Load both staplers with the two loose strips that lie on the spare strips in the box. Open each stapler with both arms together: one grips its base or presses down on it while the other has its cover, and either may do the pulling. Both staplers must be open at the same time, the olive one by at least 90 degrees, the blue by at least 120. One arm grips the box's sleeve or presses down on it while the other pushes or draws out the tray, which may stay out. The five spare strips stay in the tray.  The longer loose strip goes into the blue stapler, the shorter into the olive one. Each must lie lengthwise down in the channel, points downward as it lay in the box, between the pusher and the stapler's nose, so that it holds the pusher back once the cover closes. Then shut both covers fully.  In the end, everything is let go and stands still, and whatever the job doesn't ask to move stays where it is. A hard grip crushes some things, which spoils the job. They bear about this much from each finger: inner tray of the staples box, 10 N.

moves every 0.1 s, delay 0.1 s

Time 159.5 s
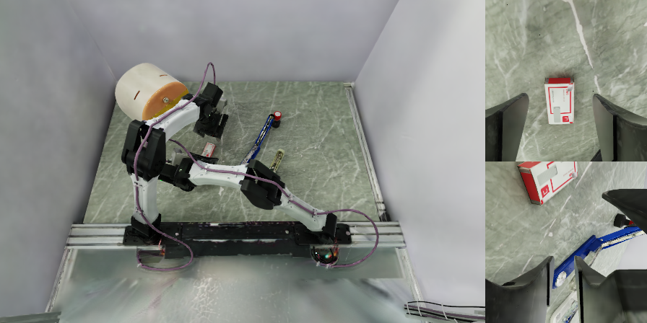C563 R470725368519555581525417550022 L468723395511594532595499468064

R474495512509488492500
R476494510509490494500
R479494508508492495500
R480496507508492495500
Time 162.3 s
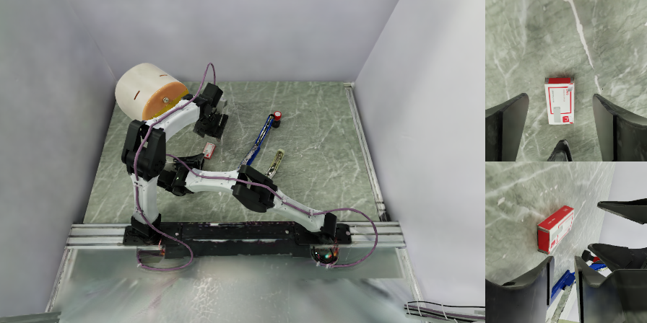C563 R458727373508544590501410544022 L468723394511594532595500468064

R501512506500499500500 L498509496497499501500
R502517507 L497514494496499501500
R502522508500497499500 L497516494496499502500
R503520508 L497520494495499502500
R502515508 L498520496496499502500
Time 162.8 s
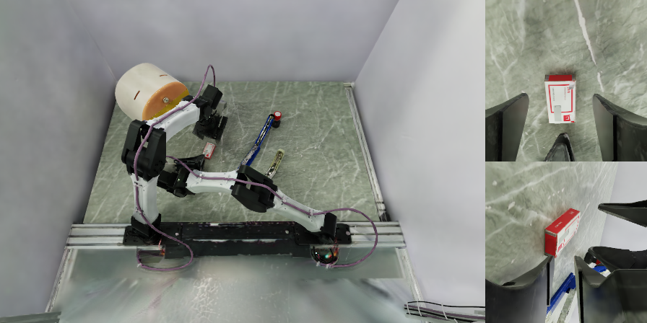C563 R458731373508543590500410543022 L467726392510595529595500468064

R500509508 L499518498496499502500
R500508506 L499515499497499501500
R501508504 L500513501498499501500
R502509503 L501512501498499501500
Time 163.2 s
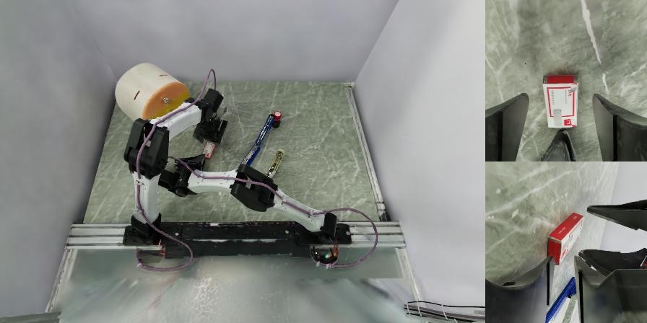C563 R458731375507542590501409542022 L466730391508596525595501468064

R502508503 L500513500
R503508503 L500513500498499501500
R503508503 L501510501
R503507502 L502507502
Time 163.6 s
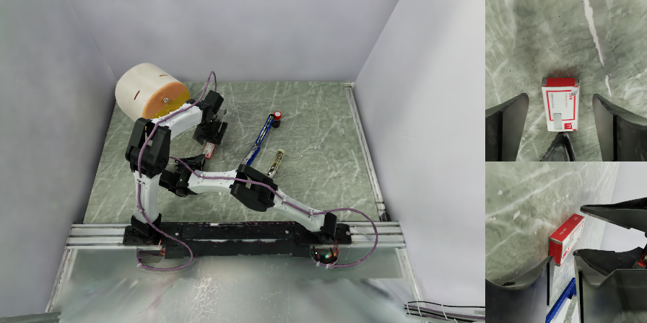C563 R458732375507542590501409542022 L466732391507597523595501468064

R500504502 L502505503
L502504503
R498500499 L502503503
L502503503
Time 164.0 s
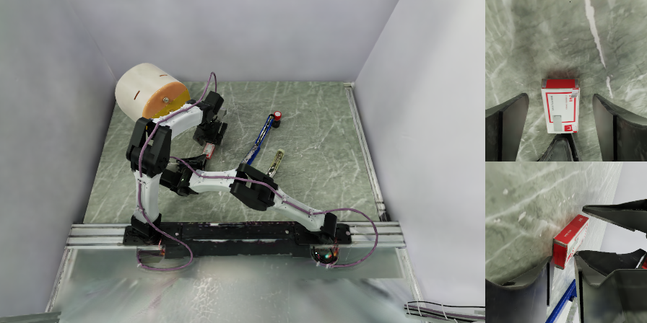C563 R459733376506543590500410543022 L466733390506597522595501468064

L502501503
L502499504
L502498503
L502498503
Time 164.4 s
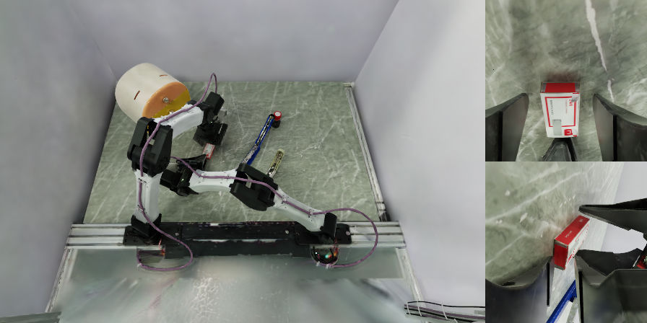C563 R459734376506544590500410544022 L466734391506597522595501468064

L502498502
L501498502
L501498501
hold
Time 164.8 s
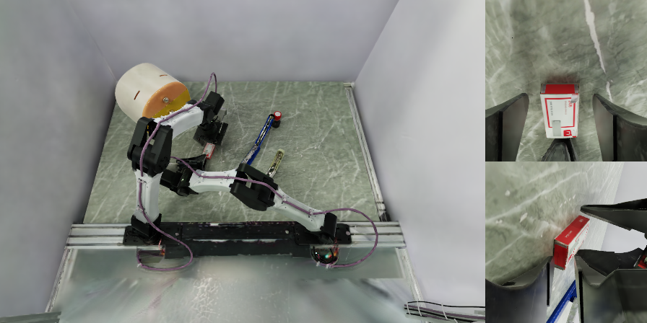C563 R459734376506544590500410544022 L466734391507597523595501469064

hold
L500499500500500500495
L500500500500500500495
L500499500500500500495
L500500499500500500495
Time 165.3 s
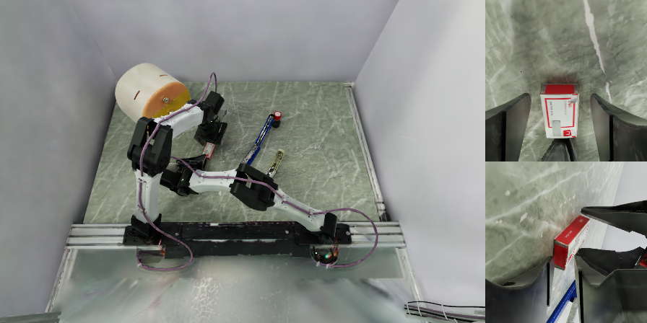C563 R459734376506544590500410544022 L466734391507597523595501469059

L500500499500500500495
L500500499500500500495
L500500499500500500495
L500500499500500500495
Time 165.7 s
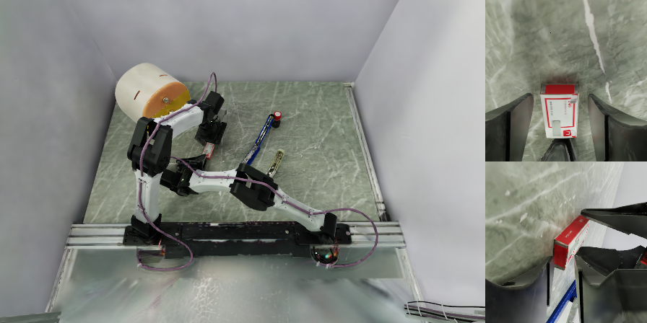C563 R459734376506544590500410544022 L466733391507597523595501469052

L500500499500500500495
L500500499500500500495
L500500499500500500495
L500500499500500500495
